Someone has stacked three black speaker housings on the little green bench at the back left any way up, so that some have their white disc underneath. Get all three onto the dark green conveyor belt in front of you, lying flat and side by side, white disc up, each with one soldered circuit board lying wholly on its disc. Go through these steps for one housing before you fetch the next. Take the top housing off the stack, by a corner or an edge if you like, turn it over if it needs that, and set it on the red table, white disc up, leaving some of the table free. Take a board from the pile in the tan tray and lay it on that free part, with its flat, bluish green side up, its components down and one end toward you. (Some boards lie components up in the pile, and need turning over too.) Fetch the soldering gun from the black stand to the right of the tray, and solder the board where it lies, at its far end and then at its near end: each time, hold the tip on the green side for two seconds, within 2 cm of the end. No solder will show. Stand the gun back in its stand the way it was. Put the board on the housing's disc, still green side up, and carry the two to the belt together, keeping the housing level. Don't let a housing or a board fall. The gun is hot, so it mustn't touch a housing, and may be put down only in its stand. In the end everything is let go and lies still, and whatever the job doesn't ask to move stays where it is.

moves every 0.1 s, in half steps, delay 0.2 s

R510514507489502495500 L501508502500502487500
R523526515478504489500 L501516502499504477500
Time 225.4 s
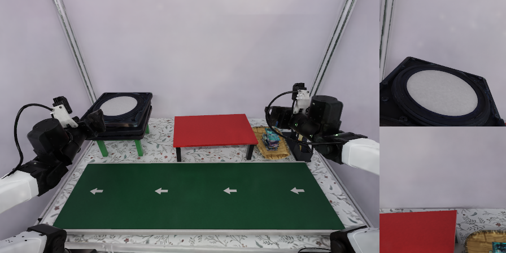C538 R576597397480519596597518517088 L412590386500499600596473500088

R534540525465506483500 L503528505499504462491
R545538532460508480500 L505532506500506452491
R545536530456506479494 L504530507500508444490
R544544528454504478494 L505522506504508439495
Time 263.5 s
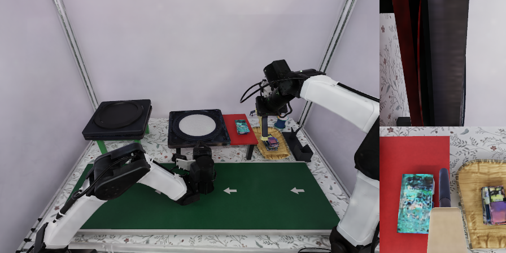C538 R566609408495581559600503505021 L507634391499498600503400498041

R478484498504506499490
R480488498504504499490
R484488499504504499490
R489486503504506499490
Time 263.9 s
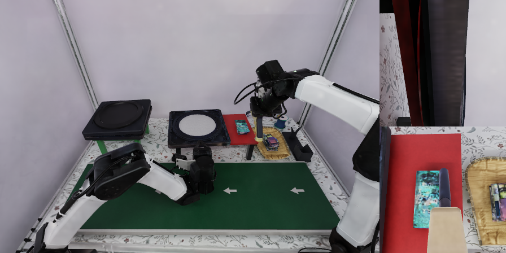C538 R561609406495581559600503504021 L507634391499498600503400498041

R489486503505506497490
R487488502505504497490
R487486502505504497490
R489484503
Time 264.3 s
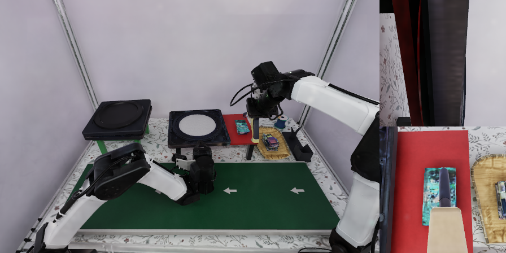C538 R558609405495581559600503504021 L507634391499498600503400498041

R494484505504504499490
R501484504504504499490
R505482506504504499490
R507482506505504497490
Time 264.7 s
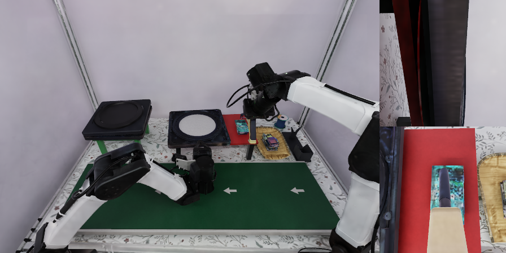C538 R555610405495581558600503504021 L507634391499498600503400498041

R507482506505504497490
R507482506505504497490
R505484506
R503490503
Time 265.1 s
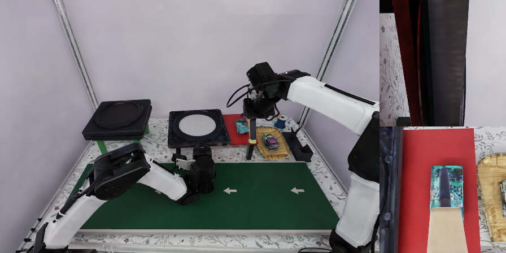C538 R555609405496581559600503504021 L507634391499498600503400498041

hold
hold
hold
hold
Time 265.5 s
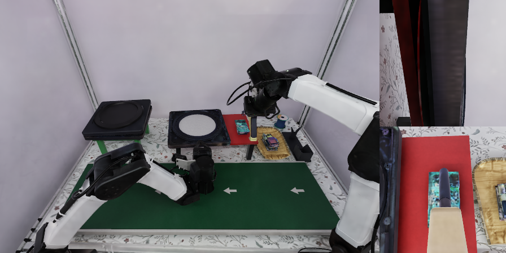C538 R556607406497580560600502502021 L507634391499498600503400498041

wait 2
R498510501498500499490
R496522505496500499490
R496530507494500498490
R496534507492500498490
R498528506
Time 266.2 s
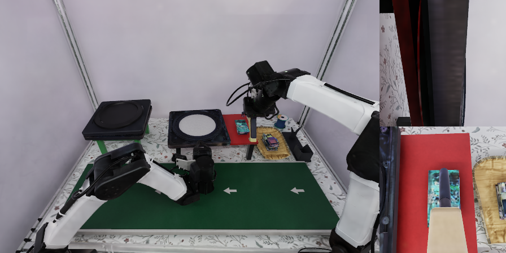C538 R556609406498581559600501502021 L507634391499498600503400498041

R499522504496500499490
R497518503496498499490
R497518503
R497522503
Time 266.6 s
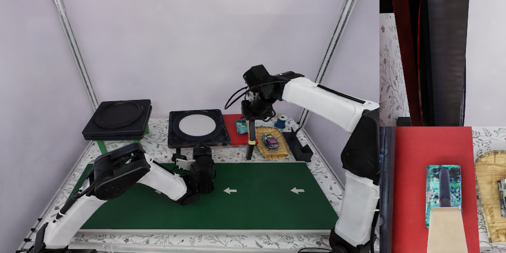C538 R556613407499582557600500502021 L507634391499498600503400498041

R499520504496498499490
R499518504
R497518503
R498514501
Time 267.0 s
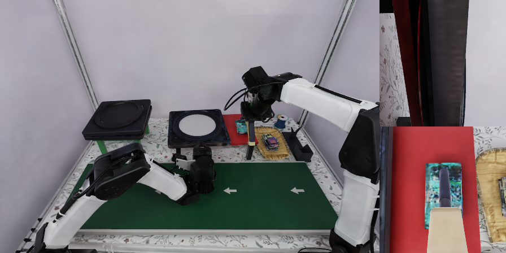C538 R555615407500583555600499502021 L507634391499498600503400498041

R498512501
R499512502
R499512502
R499512502
R499510502
R500512500
R500510500
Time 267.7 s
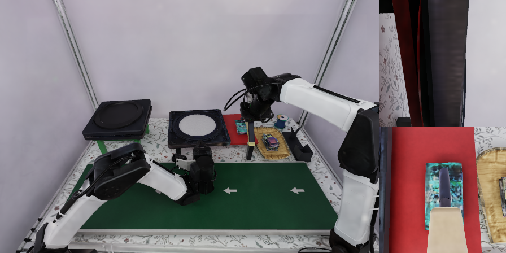C538 R555615407500583555600499502021 L507634391499498600502400498041

R501510498
R502508494
R502508494
R502508494
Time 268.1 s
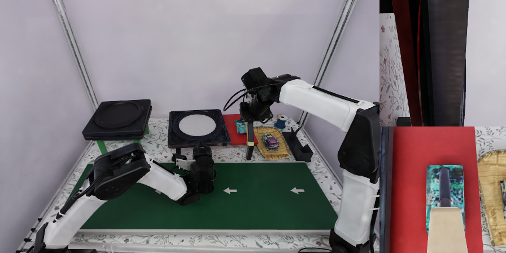C538 R555616408499583556600500502021 L507634391499498600502400498041

R502508492
R500508492
R500508492
R502506492
R502506492
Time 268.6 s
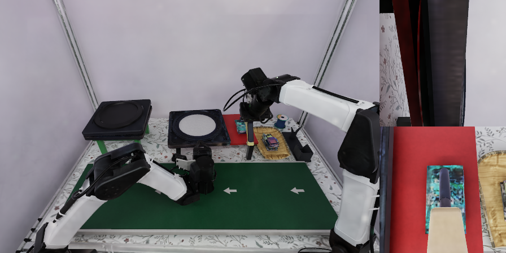C538 R555616408499582557600499502021 L507634391499498600502400498041

R502506492
R502506492
R502506492
R502506492
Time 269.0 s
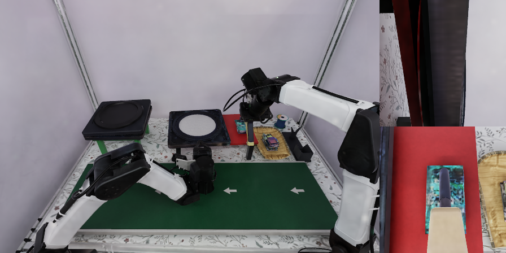C538 R555616408499582557600499502021 L507634391499498600502400498041

R502506492
R502506492
R502506492
R502506492
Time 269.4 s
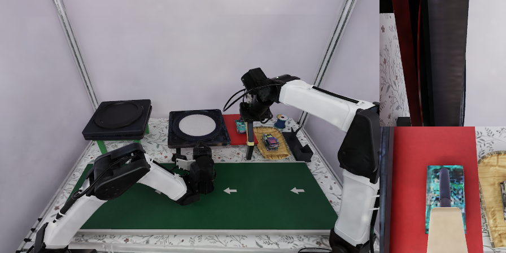C538 R555616408499582557600499502021 L507634391499498600502400498041

R502506494
R502504494
R502504494
R501502496
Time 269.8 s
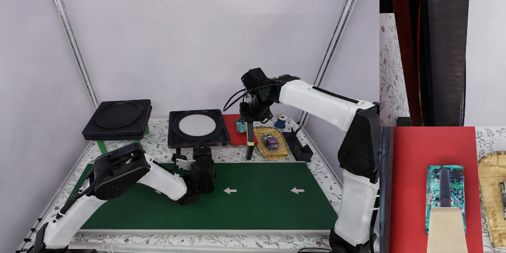C538 R555616408499582557600499502021 L507634391499498600502400498041

R501504496
R501502496
R501502496
R501502496
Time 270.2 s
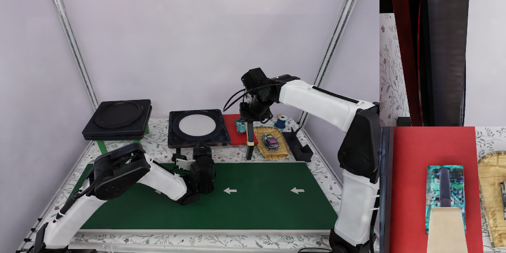C538 R555616408499582557600499502021 L507634391499498600502400498041

R501502496
R501488502504500501490
R502472507510500501490
R503458511516500503490
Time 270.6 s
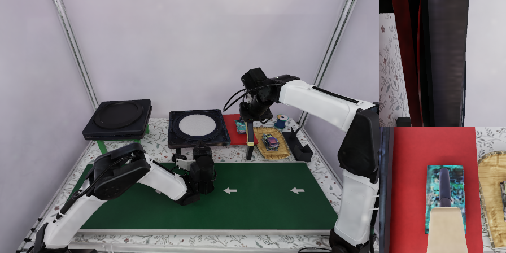C538 R555616408499582557600499502021 L507634391499498600502400498041

R501444517522500504490
R503444520522502504490
R501446519520502504490
R500448521522502504490
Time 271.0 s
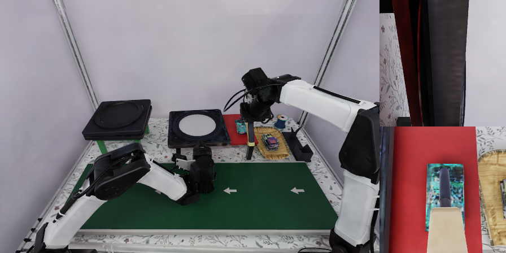C538 R555616407499583556600499503021 L507634391499498600502400498041

R500448521522502504490
R500448521522502504490
R500448521522504504490
R499448523522504504490
R498450522521504506490
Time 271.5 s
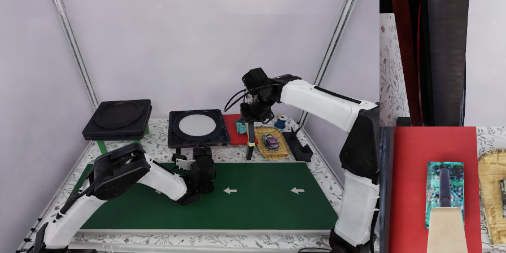C538 R555616407499583556600499504021 L507634391499498600502400498041

R497452524521502506490
R496458526519502506490
R497468524516502503490
R498480522512504502490
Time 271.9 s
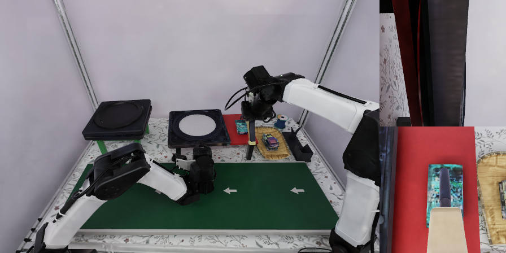C538 R555613407498581558600500504021 L507634391499498600502400498041

R499488516508502500490
R498490512
R498494508
R499498504
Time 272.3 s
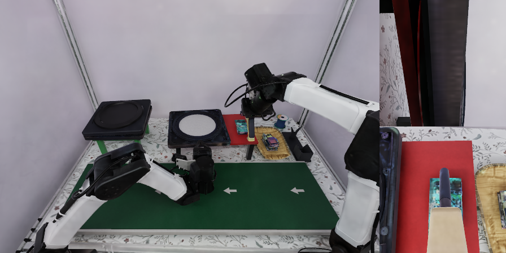C538 R555610409498578562600501503021 L507634391499498600502400498041

hold
R500508500
R500508500
R500508500
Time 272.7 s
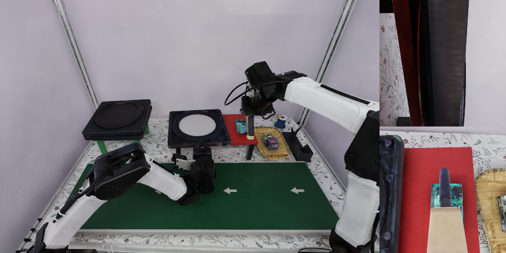C538 R555608410497577564600501503021 L507634391499498600502400498041

R500508500
R500508500
R500508500
R500508500
R500508500
R502506488
R501506475496500501490
R502504465
R504504453
R506500445495502503490
R505492441
R501488440
R500494437
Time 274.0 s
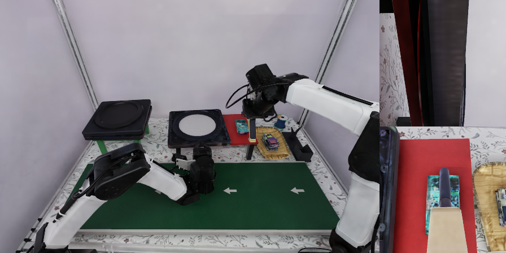C538 R556610407498578563600500503021 L507634391499498600502400498041

R500500437495502503490
R504502439493504502490
R506504439493504502490
R506508437491504502490
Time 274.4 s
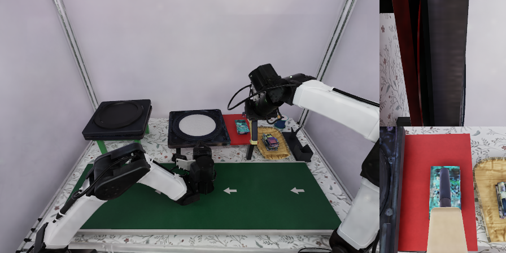C538 R556607401496577563600502504021 L507634391499498600502400498041

R505510447493504502490
R504516453492504500490
R503524461490504499490
R503528461489504497490
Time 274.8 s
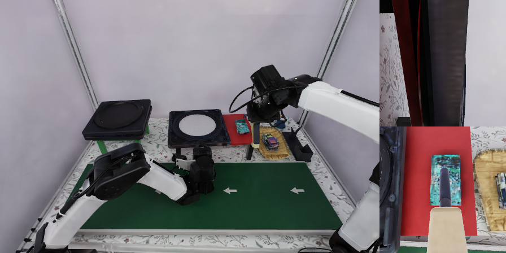C538 R556607396496578563600503503021 L507634391499498600502400498041

R502530465489504497490
R502532467489504497490
R501534469489502497490
R502534471489502497490
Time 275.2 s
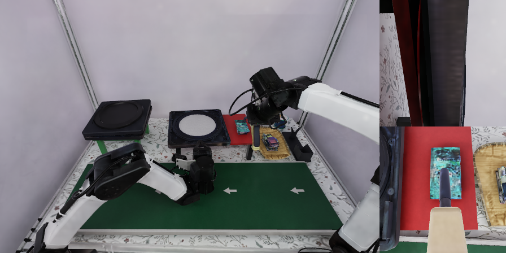C538 R556609395496579561600503503021 L507634391499498600502400498041

R504530472491502495490
R502526473490502497490
R501524475492502498490
R501520475492502498490
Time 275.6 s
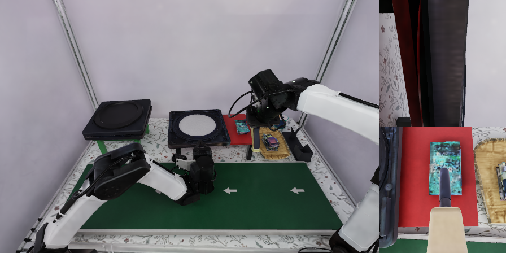C538 R556610394497580560600502503021 L507634391499498600502400498041

R502520478492502498490
R502518478492502498490
R502516478494502498490
R503508484
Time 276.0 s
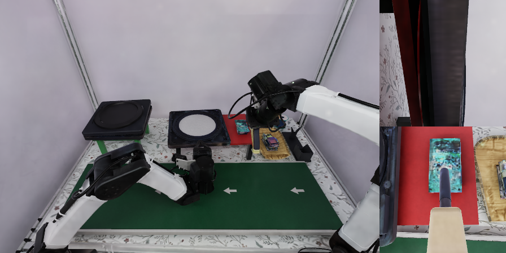C538 R556612393497581559600501503021 L507634391499498600502400498041

R503500489
R503492497
R504490499
R502494501
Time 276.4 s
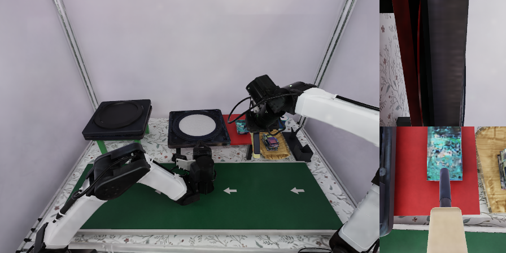C538 R556614391498583556600501502021 L507634391499498600502400498041

hold
hold
hold
hold
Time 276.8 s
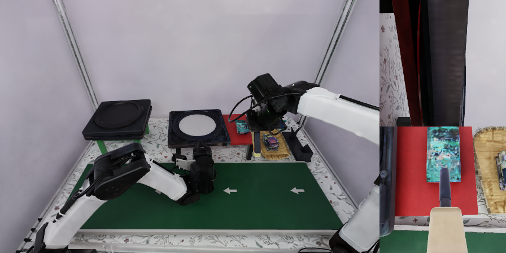C538 R556613390498582557600501502021 L507634391499498600502400498041

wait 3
R499508502498500499490
R499512504497500497490
R498516506
R498520506495500496490
R496526507493500496490
R496530507493500496490
R496528507493500496490
R496520505495500496490
R496516505
R498514506
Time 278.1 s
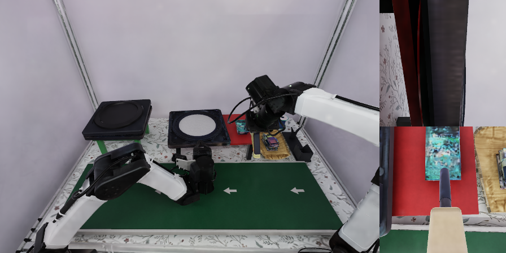C538 R556615391499583556600500502021 L507634391499498600502400498041

R498514506
R499514504
R497512503
R499508504
R499508504
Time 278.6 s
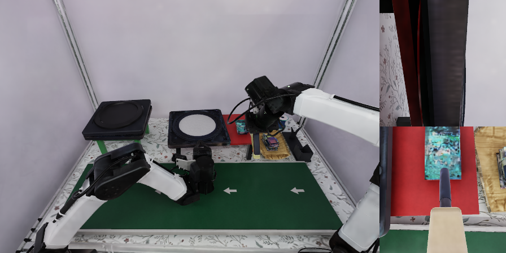C538 R556616391500583555600499502021 L507634391499498600502400498041

R499508504
R499508502
R498506499
R500506500
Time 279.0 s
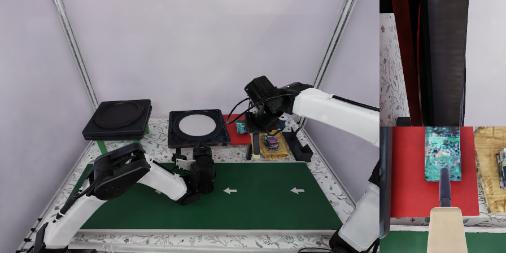C538 R556616391500583556600499501021 L507634391499498600502400498041

R501506498
R499506498
R499506498
R501506498
R499506498
R499506498
R499506498
R501506498
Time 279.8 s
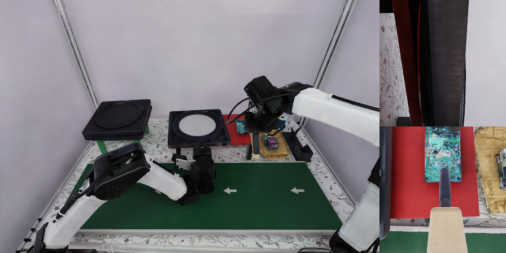C538 R556616392500583556600499501021 L507634391499498600502400498041

R501506498
R499504498
R499506498
R499504498
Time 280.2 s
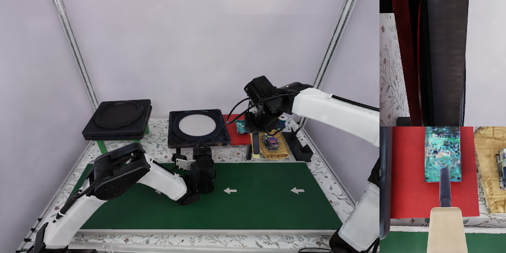C538 R556616392500583556600499501021 L507634391499498600502400498041

R501504498
R499504498
R499504498
R499504498
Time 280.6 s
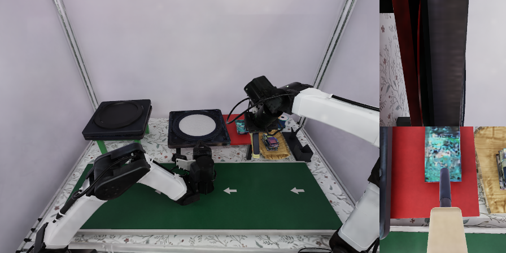C538 R556616392500583556600499501021 L507634391499498600502400498041

R501504498
R501504498
R501504498
R501504498
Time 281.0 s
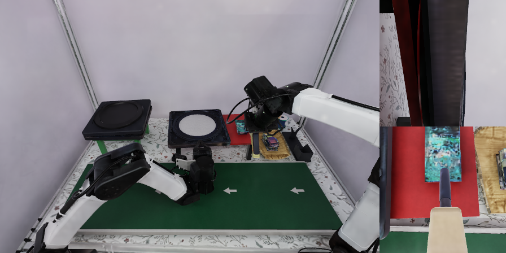C538 R556616392500583556600499501021 L507634391499498600502400498041

R501504498
R501504498
R501504498
R501504498
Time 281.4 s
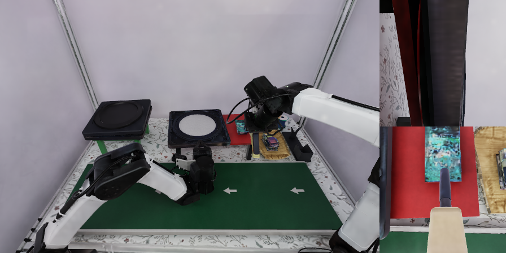C538 R556616392500583556600499501021 L507634391499498600502400498041

R503488503506500502490
R504472507511500503490
R505458512518500503490
R504444516523500507490
R502444515523498507490
R502446515523500507490
R502446513521500506490
R503446511521500506490
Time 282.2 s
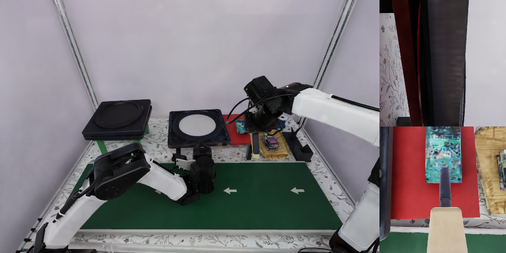C538 R555616392500583556600499502021 L507634391499498600502400498041

R503446511521500506490
R503446511521500506490
R503446511521500506490
R503448509519502506490
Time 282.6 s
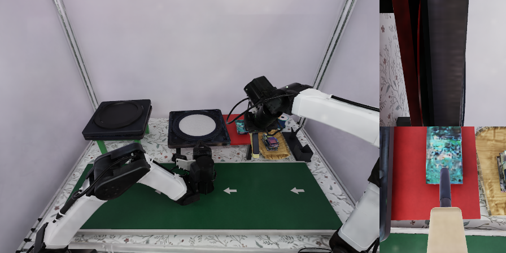C538 R555616392500582557600499502021 L507634391499498600502400498041

R504460507515502505490
R504478507508502502490
R503496505
R503504505
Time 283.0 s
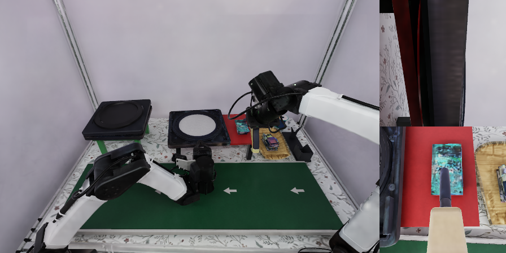C538 R555609393496577563600502503021 L507634391499498600502400498041

R499506502
R499506502
R499506502
R498504501
